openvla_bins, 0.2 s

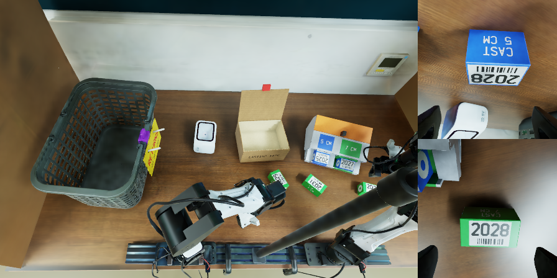R 645 139 920, 0 49 87, 98 19 -11, 80. L 73 198 885, -32 6 95, -85 42 -31, 75. Camera 940, 4 -54 -84

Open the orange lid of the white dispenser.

116 110 132 146 133 128 179 128 128 128 128 128 128 194
